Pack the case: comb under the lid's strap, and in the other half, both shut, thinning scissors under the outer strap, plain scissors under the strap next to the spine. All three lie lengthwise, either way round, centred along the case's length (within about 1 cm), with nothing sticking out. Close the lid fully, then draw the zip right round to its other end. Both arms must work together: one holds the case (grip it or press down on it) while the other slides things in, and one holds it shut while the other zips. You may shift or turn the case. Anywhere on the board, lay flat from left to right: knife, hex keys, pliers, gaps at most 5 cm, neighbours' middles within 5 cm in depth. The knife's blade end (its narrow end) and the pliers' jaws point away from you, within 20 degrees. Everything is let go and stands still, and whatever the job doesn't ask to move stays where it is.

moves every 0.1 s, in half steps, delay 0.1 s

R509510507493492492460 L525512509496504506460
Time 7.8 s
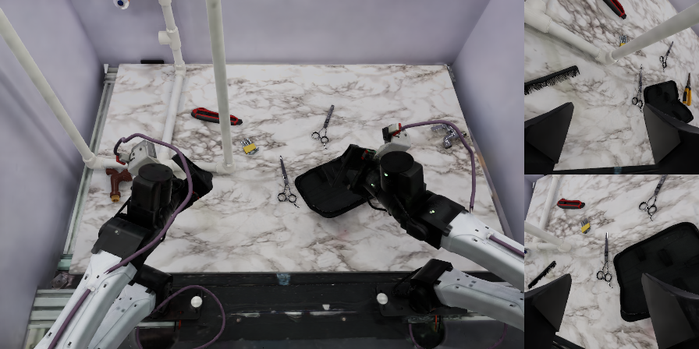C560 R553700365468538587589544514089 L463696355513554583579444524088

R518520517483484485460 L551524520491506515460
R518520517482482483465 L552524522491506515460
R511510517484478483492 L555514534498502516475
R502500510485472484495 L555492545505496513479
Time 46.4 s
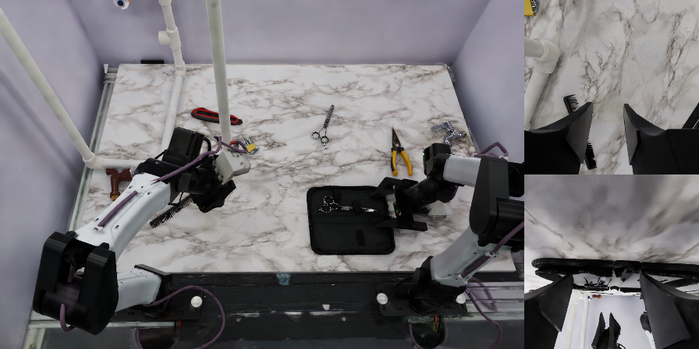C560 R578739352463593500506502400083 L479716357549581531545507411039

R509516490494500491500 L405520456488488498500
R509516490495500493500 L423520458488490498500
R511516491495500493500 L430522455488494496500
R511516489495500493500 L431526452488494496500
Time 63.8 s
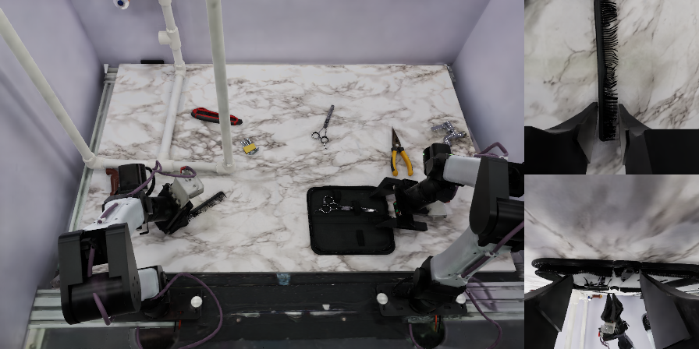C560 R578739352463593500506502400083 L455737353549578538560501420024

R509516490495500493500 L499500498500500500486
R511516491495500493500 L497500499500500500486
R511516491494500491500 L499500498500500500492
R509516490495500493500 L499500498500500500492
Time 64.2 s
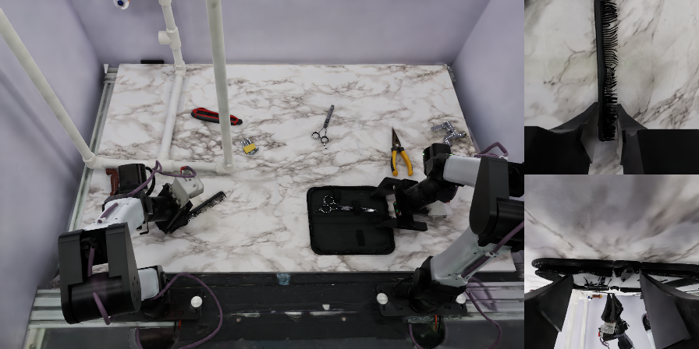C560 R578739352463593500506502400083 L455737353549578538560501420022

R509516490495500493500 L499500498500500500492
R511516489494500491500
R509516490494500491500
R509516490495500493500
R511516491495500493500
R511516491495500493500 L499490496
R509516490494500491500 L497480493
R509516490494500491500 L493458488
R509516490495500493500 L490436487
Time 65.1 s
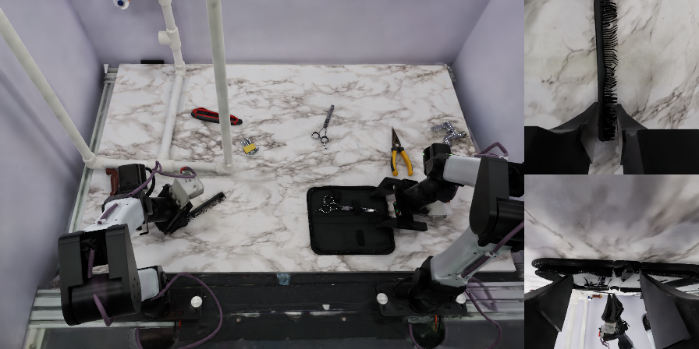C560 R578739352463593500506502400083 L455737351549579537560501420022

R511516491494500491500 L499418492
R511516489494500491500 L510404498506506498490
R509516490495500493500 L541414494502512499490
R511516491495500493500 L565428491498518501490
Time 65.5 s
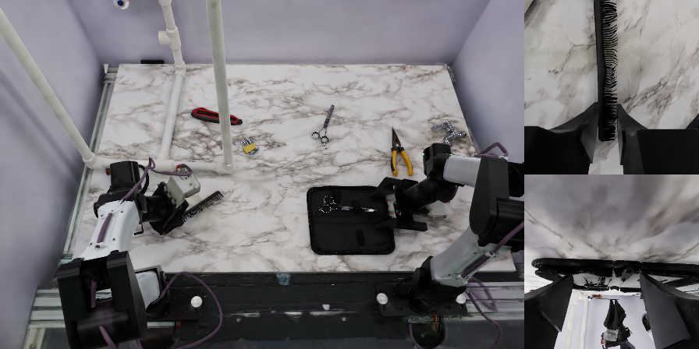C560 R578739352463593500506502400083 L454728349548579538560502420022

R511516491494500491500 L587440486496522500490
R509516490495500493500 L561452497497512499490
R509516490495500493500 L560458504499506498490
R511516489495500493500 L566460508502506499490
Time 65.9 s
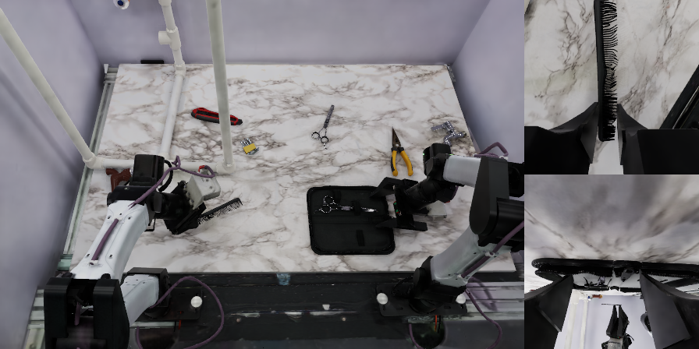C560 R578739352463593500506502400083 L465723345551581528548500412022

R509516490495500493500 L587460508502510499490
R509516490495500493500 L575456519507506497490
R509516490495500493500 L574458528509504496490
R509516490494500491500 L581462530509504496490
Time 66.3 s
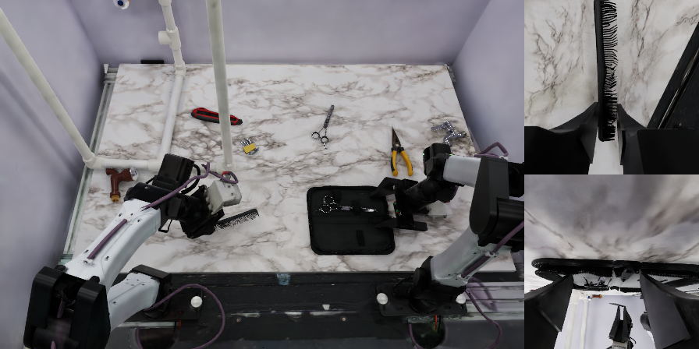C560 R578739352463593500506502400083 L476723341551584519539498408022

R509516490494500491500 L599462527509510496490
R509516490495500493500 L587460529510506494490
R511516491495500493500 L588458531511504491490
R511516491494500491500 L594458531511504491490
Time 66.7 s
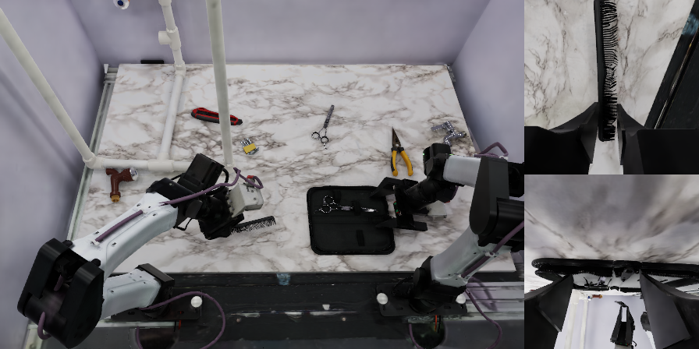C560 R578739352463593500506502400083 L486724339549586513530497405022

R509516490494500491500 L610458527511510491490
R509516490495500493500 L597458526511508489490
R511516491495500493500 L597460528510508487490
R511516491495500493500 L602460523508508488490
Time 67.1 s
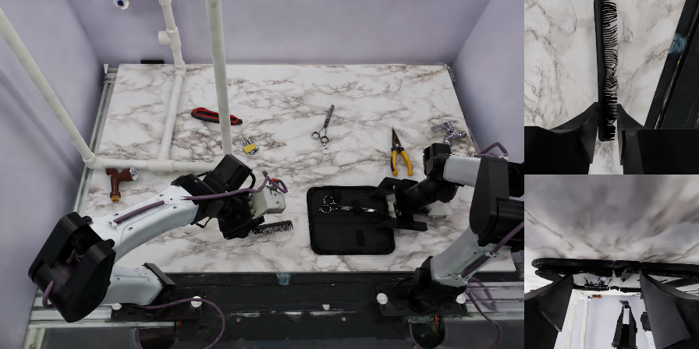C560 R578739352463593500506502400083 L497724338547588509523497403022

R509516490494500491500 L620460519509514490490
R509516490494500491500 L604460518508510488490
R509516490494500491500 L603466519508510488490
R511516491495500493500 L598472519508508488490
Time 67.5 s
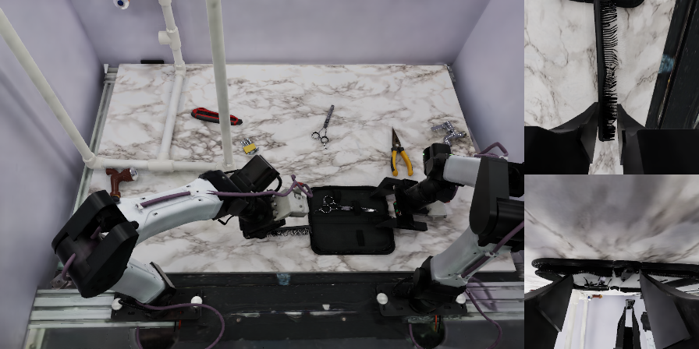C560 R578739352463593500506502400083 L508724338546589505515497401022

R511516491495500493500 L603476515508512488490
R511516489495500493500 L590474514507508486490
R509516490495500493500 L580472515507506484490
R509516490494500491500 L574470518507504484490
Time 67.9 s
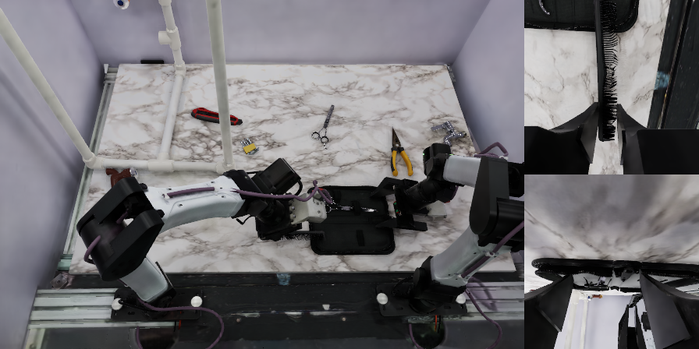C560 R578739352463593500506502400083 L517726337544590501508497400022

R509516490494500491500 L574470518507504484490
R509516490495500493500 L571472515507504484490
R511516489495500493500 L562470516507504484490
R511516491494500491500 L560468515507502484490
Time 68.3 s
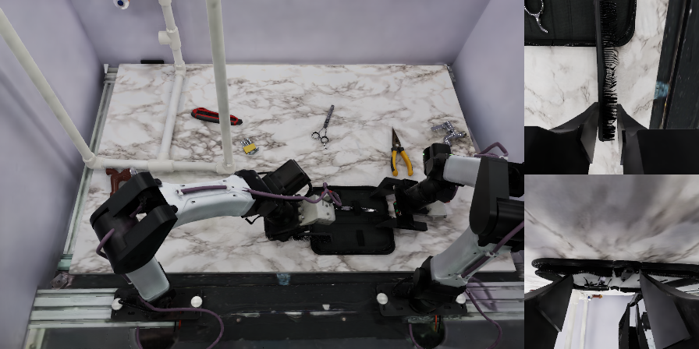C560 R578739352463593500506502400083 L522727337544590500505497400022

R509516490494500491500 L560466515505502485490
R509516490495500493500 L562468514505504485490
R511516489495500493500 L562470514505504485490
R511516491494500491500 L553470513506502487490
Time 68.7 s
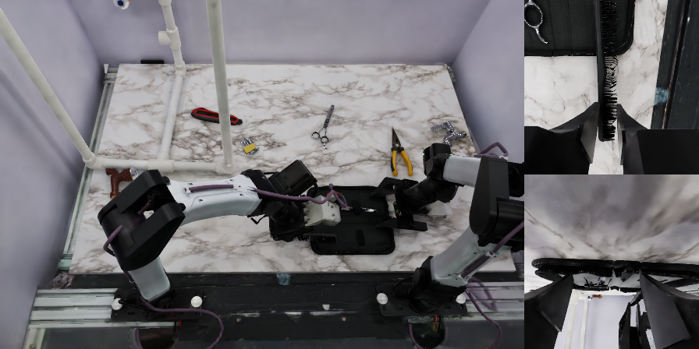C560 R578739352463593500506502400083 L525728337544590499503497400022

R509516490495500493500 L548468511505502485490
R509516490495500493500 L544464513507500484490
R511516491494500491500 L543464515507500484490
R509516490494500491500 L543464515507500484490
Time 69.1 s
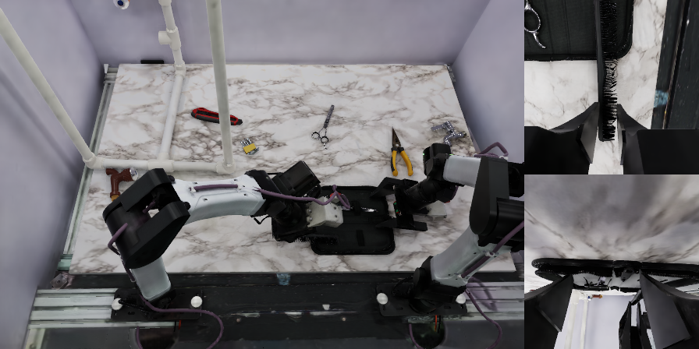C560 R578739352463593500506502400083 L526728337544590498502497400022

R509516490495500493500 L543464515507500484490
R511516491495500493500 L538468513505500485490
R511516491494500491500 L525480507503500490490
R509516490494500491500 L512492502
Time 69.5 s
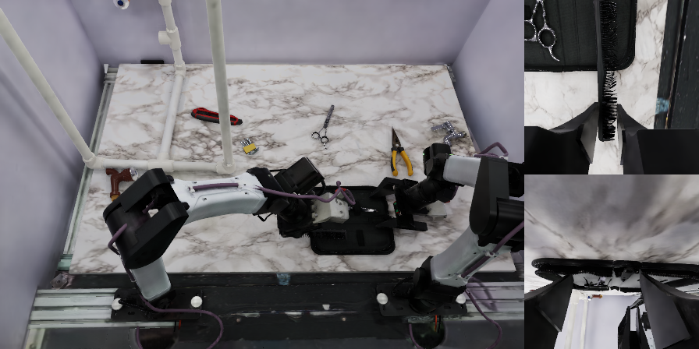C560 R578739352463593500506502400083 L530725338548588501502500400022

R509516490495500493500 L504498499
R511516491495500493500
R511516491494500491500
R509516490494500491500
R509516490495500493500
R511516491495500493500
R511516491494500491500 L506508498
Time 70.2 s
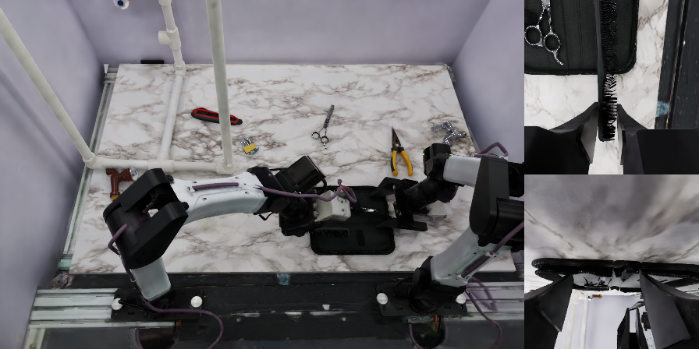C560 R578739352463593500506502400083 L531724339549587501502500400022

R509516490494500491500 L510514498499500503490
R509516490495500493500 L514520498500500504490
R511516491495500493500 L515520500500500506490
R511516491494500491500 L512514502
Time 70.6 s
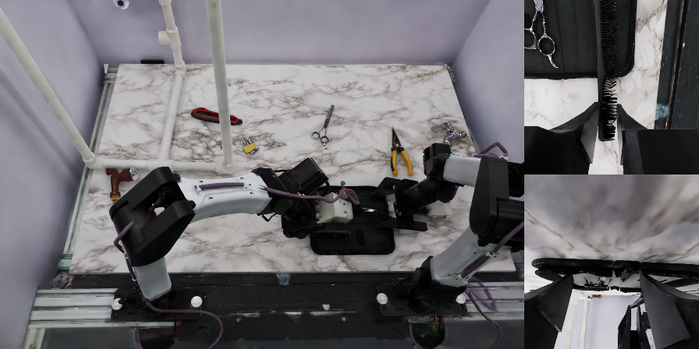C560 R578739352463593500506502400083 L532726338548588499501499400022

R509516490495500493500 L509510505
R509516490495500493500 L507510506
R511516489495500493500 L506512509504498505490
R509516490495500493500 L508514510504498505490
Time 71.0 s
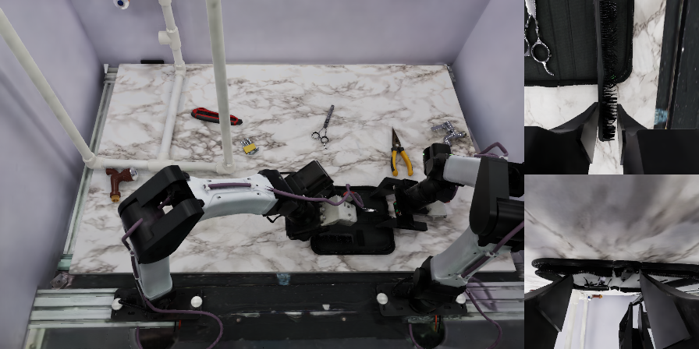C560 R578739352463593500506502400083 L534728337547588498501498400022

R509516490494500491500 L506514510504496505490
R509516490494500491500 L501510508504496505490
R509516490495500493500 L497506510506496504490
R511516491495500493500 L497502510506496504490
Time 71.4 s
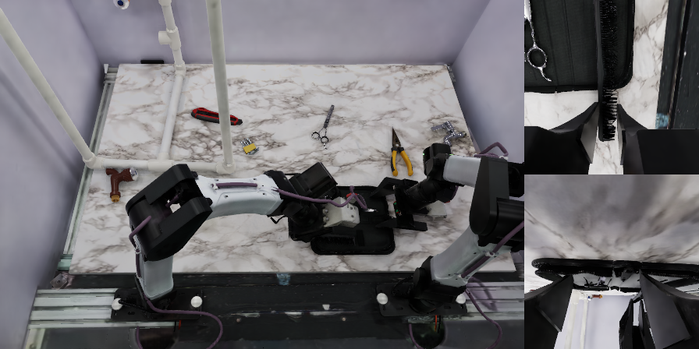C560 R578739352463593500506502400083 L536730337546589498500497400022

R511516491494500491500 L497500510505498502490
R509516490494500491500 L496502510505498502490
R509516490495500493500 L495502509505498502490
R511516491495500493500 L495504509503498503490
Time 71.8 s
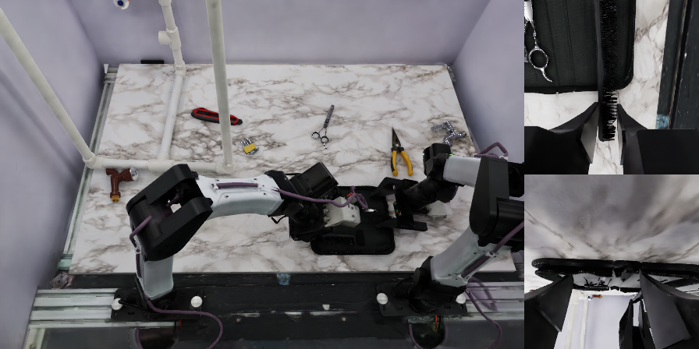C560 R578739352463593500506502400083 L536730338546589498501498400022

R511516489494500491500 L494502507
R509516490494500491500 L497502503
R509516490495500493500 L496502501
R511516491495500493500
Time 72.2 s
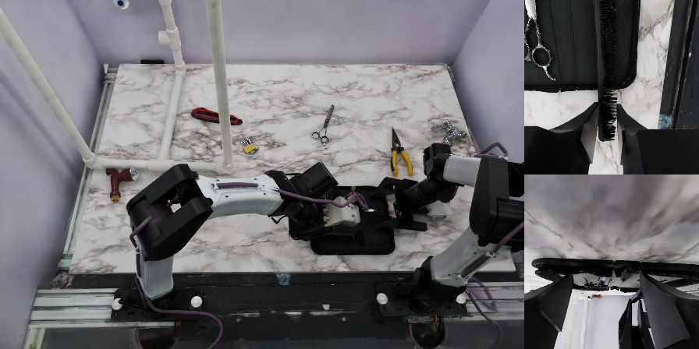C560 R578739352463593500506502400083 L536730338545589500502499400022

R511516491494500491500
R509516490494500491500
R509516490495500493500 L500504500
R511516491495500493500 L504506500
R511516491495500493500 L508508499
R509516490494500491500 L511506500
R509516490494500491500 L513506501
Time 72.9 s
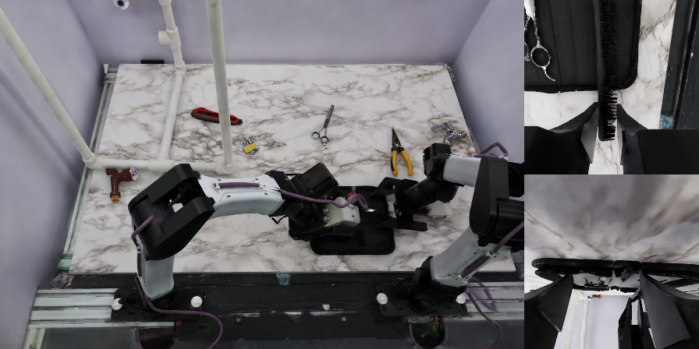C560 R578739352463593500506502400083 L536731338545589500502499400022

R509516490495500493500 L514506498
R511516491495500493500 L516508498
R511516491494500491500 L516506498
R509516490495500493500 L516506498
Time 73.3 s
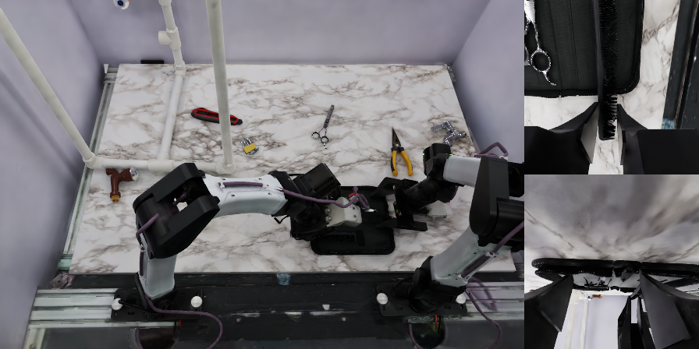C560 R578739352463593500506502400083 L537732339545589500501499400022

R509516490495500493500 L516506496
R511516489495500493500 L513504495
R509516490495500493500 L511502496
R509516490494500491500 L507500495
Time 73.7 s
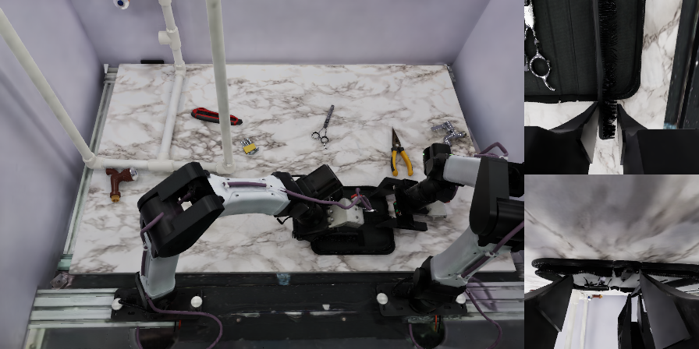C560 R578739352463593500506502400083 L538733339545589500501499400022

R509516490494500491500 L507498495
R509516490495500493500 L507498495
R511516489495500493500 L507498495
R511516489494500491500 L506498498
R509516490495500493500 L504498499
R509516490495500493500
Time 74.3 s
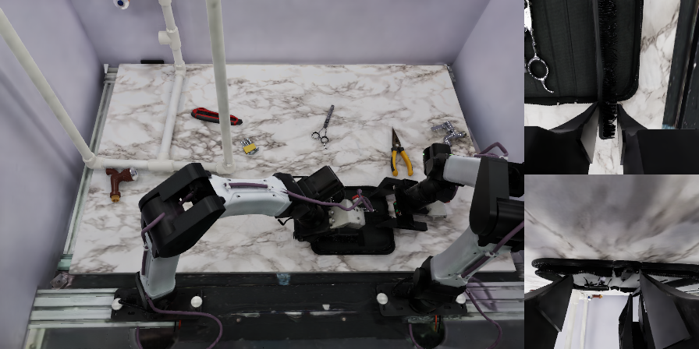C560 R578739352463593500506502400083 L539733338545589500501499400022

R511516491495500493500
R509516490494500491500
R509516490494500491500
R509516490494500491500
R511516491495500493500
R511516491495500493500 L511500500
R511516491495500493500 L520502501
R509516490494500491500 L529504501501500497490
R509516490494500491500 L530506501
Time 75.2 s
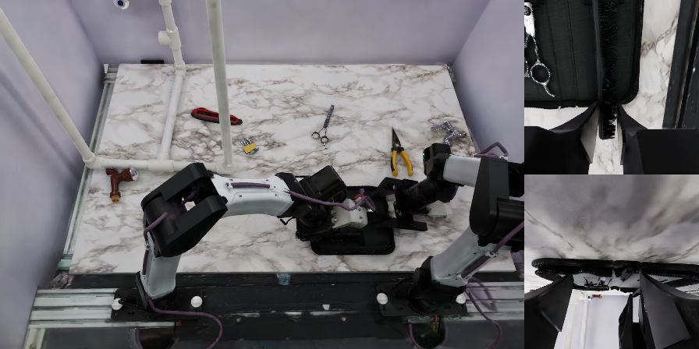C560 R578739352463593500506502400083 L541733339545589500501499400022

R509516490495500493500 L534506499500498496490
R511516491495500493500 L539504500
R511516489494500491500 L543504500501498493490
R509516490494500491500 L542500502501500493490
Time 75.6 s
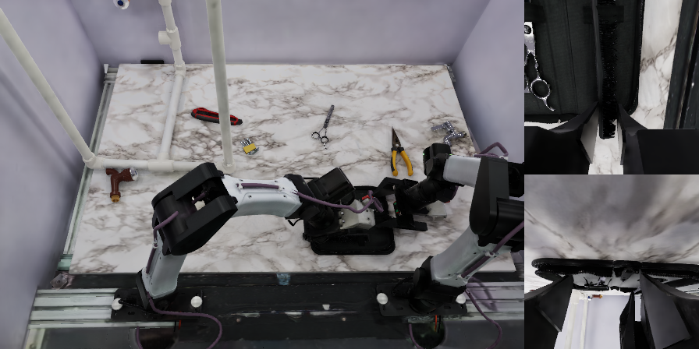C560 R578739352463593500506502400083 L546734338546589500502499400022

R509516490495500493500 L536498503501500493490
R511516491495500493500 L529498503501500493490
R511516489494500491500 L527498502501500493490
R509516490494500491500 L527498502501500493490
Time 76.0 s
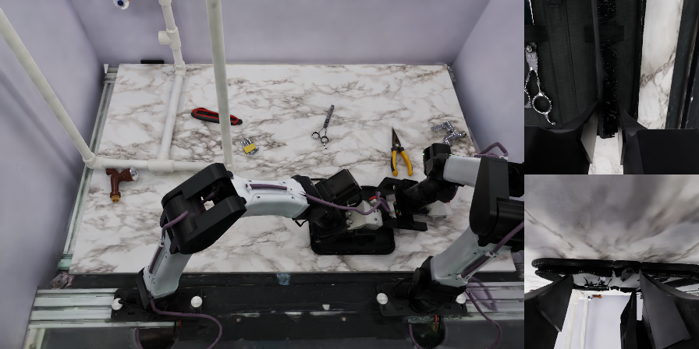C560 R578739352463593500506502400083 L550735338547588500502499400022

R509516490495500493500 L522496502501500493490
R511516491495500493500 L522498502500500494490
R511516491494500491500 L522498500500500494490
R509516490494500491500 L522498502500500494490
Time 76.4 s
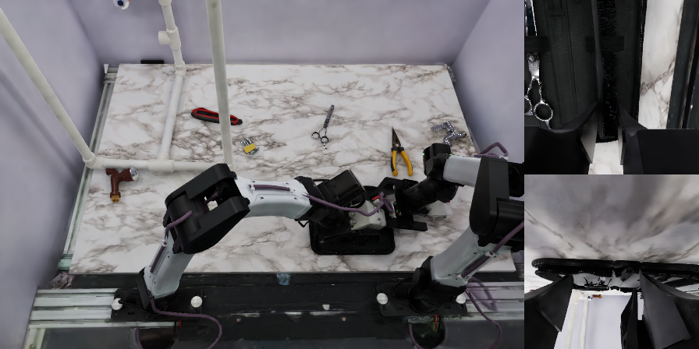C560 R578739352463593500506502400083 L553735339549587500502499400022

R509516490495500493500 L517498500
R511516491495500493500 L511496500
R511516491494500491500 L508496499
R509516490494500491500 L506496500
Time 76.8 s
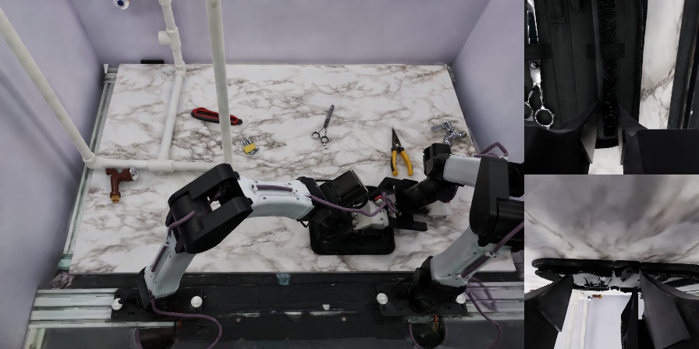C560 R578739352463593500506502400083 L554736339550587501502500400022

R509516490495500493500 L506496500
R511516491495500493500 L506496500
R511516491495500493500 L506496500
R509516490495500493500 L506496500
R509516490494500491500 L506496500
R509516490494500491500 L504496500
R509516490495500493500 L504498500
R511516489495500493500 L504496500
R511516489495500493500 L504498500
R509516490494500491500 L503496501
R509516490494500491500
R509516490495500493500 L502498499500500500526
R511516491495500493500 L502498499500500500526
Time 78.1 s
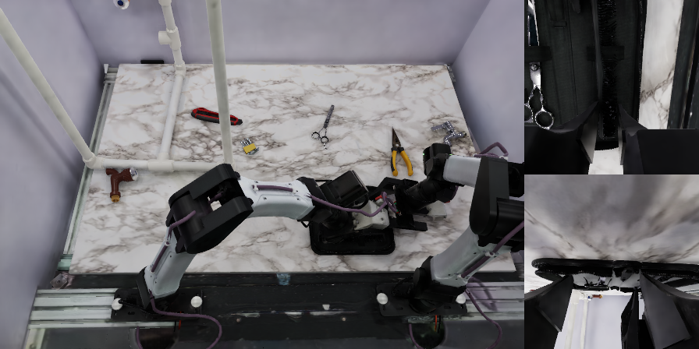C560 R578739352463593500506502400083 L555735339551586501502499400023

R511516489494500491500 L498500501500500500522
R509516490494500491500 L488508496
R509516490495500493500 L484512493499500507500
R511516491495500493500 L483512494499500507500
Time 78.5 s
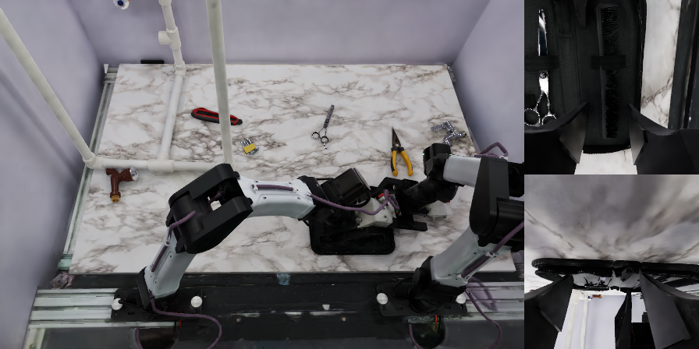C560 R578739352463593500506502400083 L557734339554584501502500400047

R511516491494500491500 L483512494499500507500
R506510493498500494500 L483506494499500507500
R501504497499500498500 L484502493499500507500
R501498502501500502500 L485494495
R495492504501502504500 L488488496
R489484511506502509500 L493466499
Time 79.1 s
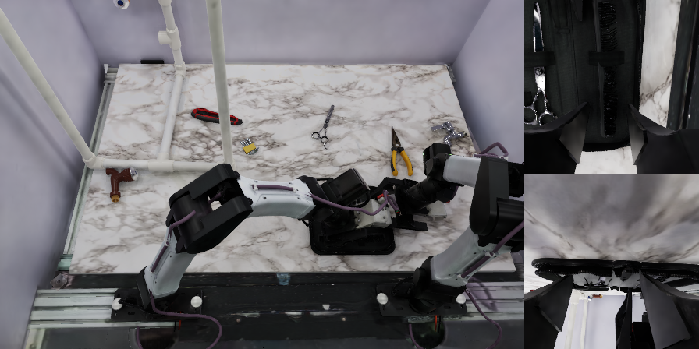C560 R578739352463593500506502400083 L556734339552586500502499400047

R483474516507500512500 L496446500
R483454518510502513500 L480424508
R480434521510502515500 L464404517507502495500
R480422525509500511500 L437414525509504494500
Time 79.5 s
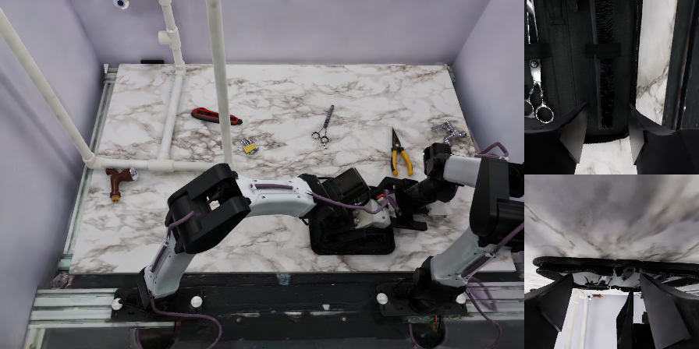C560 R578738352463593502506504400083 L554732338549587499502498400047

R481420527506496509500 L418434531511506496500
R479424523500494504500 L397470533509506501500
R478440509496494506500 L413496520504506505500
R475450512495490498500 L418500516504508505500
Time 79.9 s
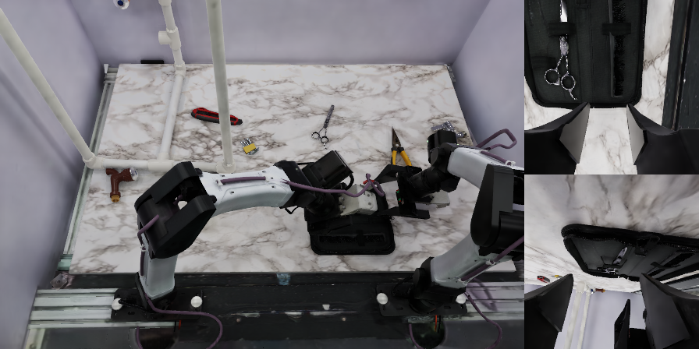C560 R578730357463593507507510401083 L544722343552586503502502400047

R476458520494486490500 L421494517507510501500
R473458535495480483500 L407490520509510501500
R480468530495486487500 L426484519508510499500
R483478526491486484500 L426484519508510499500
